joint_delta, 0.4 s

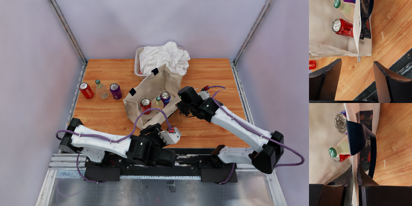R joints 46 69 60 -45 23 90, 247 -94 205, 66 14 -74, -56 -57 -60, 5. L joints -101 84 76 -69 -58 -31, 88 31 240, 81 -27 -52, -57 -58 -58, 55. Camera -184 13 970, 50 2 -87, 1 -100 -2

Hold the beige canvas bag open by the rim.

R500500500500500500495 L548463355739461694499
